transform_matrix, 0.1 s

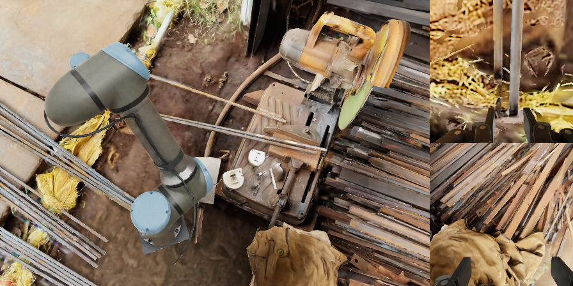R 375 -276 598, 47 0 -88, 2 -100 1, 88. L -83 786 108, 0 0 -100, -58 -82 0, 34. Camera 112 -20 1420, 12 35 -93, 94 -34 0
right matrix: 0.884 0.019 0.466 0.375 0.020 -1.000 0.003 -0.276 0.466 0.006 -0.885 0.598; gripper: 0.088
left matrix: 0.816 -0.578 0.000 -0.083 -0.578 -0.816 0.003 0.786 -0.002 -0.003 -1.000 0.108; gripper: 0.034

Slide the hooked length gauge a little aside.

left matrix: 0.841 -0.541 0.000 -0.105 -0.541 -0.841 0.003 0.762 -0.001 -0.002 -1.000 0.113; gripper: 0.000
